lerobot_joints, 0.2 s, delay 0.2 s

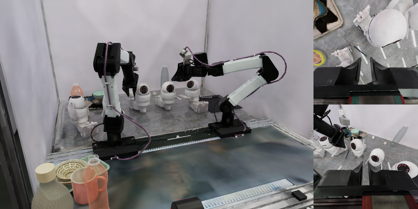R joints 58 46 32 3 28 5, 224 -85 245, 86 49 -16, 50 -87 1, 16. L joints -27 83 65 -37 -1 -2, 310 148 148, 51 -25 -83, -43 -90 1, 29. Camera -951 423 584, 88 -30 -37, -32 -95 0
{"right_j1.pos": 58.3, "right_j2.pos": 46.0, "right_j3.pos": 32.0, "right_j4.pos": 3.5, "right_j5.pos": 27.8, "right_j6.pos": 4.7, "right_grip.pos": 19, "left_j1.pos": -27.1, "left_j2.pos": 83.1, "left_j3.pos": 64.6, "left_j4.pos": -37.2, "left_j5.pos": -0.8, "left_j6.pos": -1.7, "left_grip.pos": 34}

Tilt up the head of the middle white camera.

{"right_j1.pos": 58.3, "right_j2.pos": 46.0, "right_j3.pos": 32.0, "right_j4.pos": 3.5, "right_j5.pos": 27.8, "right_j6.pos": 4.7, "right_grip.pos": 18, "left_j1.pos": -12.3, "left_j2.pos": 93.3, "left_j3.pos": 75.9, "left_j4.pos": -43.7, "left_j5.pos": 27.8, "left_j6.pos": 30.9, "left_grip.pos": 40}
